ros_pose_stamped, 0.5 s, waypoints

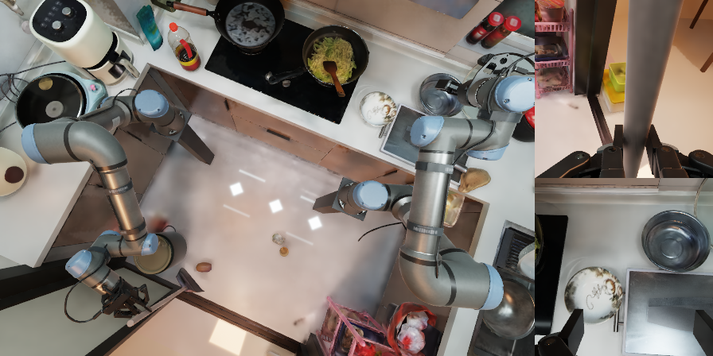R 376 -546 1246, 51 1 -86, 1 -100 0, 88. L -738 129 1026, -42 -73 -54, -90 36 22, 21. Camera -243 -147 2030, 14 6 -99, 40 -92 0
right_pose: {position: {x: 0.3755, y: -0.5462, z: 1.2461}, orientation: {x: -0.964, y: -0.007, z: -0.266, w: 0.001}}
right_gripper: {position: 0.0876}
left_pose: {position: {x: -0.7384, y: 0.1291, z: 1.0258}, orientation: {x: 0.535, y: -0.694, z: 0.182, w: 0.446}}
left_gripper: {position: 0.0206}

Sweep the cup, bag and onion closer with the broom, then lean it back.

left_pose: {position: {x: -0.7169, y: 0.1217, z: 0.9515}, orientation: {x: 0.536, y: -0.694, z: 0.182, w: 0.445}}
left_gripper: {position: 0.0000}
